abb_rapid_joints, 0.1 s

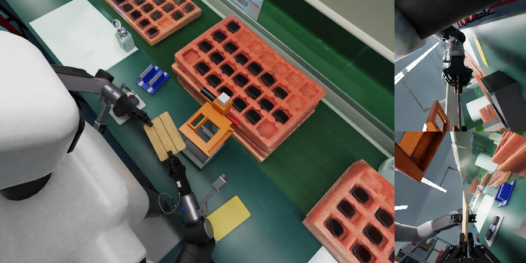R joints -36 27 -15 -103 61 23 57, 198 -2 143, 32 93 19, 41 5 -91, 4. L joints 25 63 23 -101 100 -21 61, 209 118 154, 16 -99 2, 41 5 -91, 4. Camera 142 -195 851, 23 26 -94, 75 -66 0
T_ROB_R: MoveAbsJ [-35.8,26.6,-14.8,-103.4,60.5,22.5,57.4], vmax, fine, tool0;
T_ROB_R: g_MoveTo 3.9;
T_ROB_L: MoveAbsJ [24.6,62.7,22.6,-101.0,99.7,-20.5,61.5], vmax, fine, tool0;
T_ROB_L: g_MoveTo 3.6;

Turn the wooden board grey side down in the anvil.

T_ROB_R: MoveAbsJ [-35.8,26.6,-14.8,-103.4,60.5,22.6,57.5], vmax, fine, tool0;
T_ROB_R: g_MoveTo 0.0;
T_ROB_L: MoveAbsJ [25.0,62.9,22.4,-101.3,99.4,-20.4,61.4], vmax, fine, tool0;
T_ROB_L: g_MoveTo 0.0;
